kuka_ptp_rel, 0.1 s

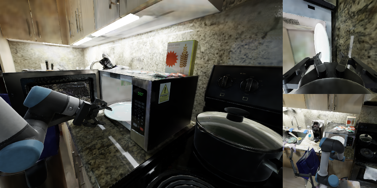R joints -193 -64 132 -216 -84 86, 618 22 69, 85 -9 -51, -51 5 -86, 66. Camera 353 -462 337, 71 66 -26, 69 -73 4

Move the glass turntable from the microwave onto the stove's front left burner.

PTP_REL {A1 -0.17, A2 2.60, A3 -0.39, A4 -5.26, A5 0.49, A6 0.11}
GRIP(65.6)
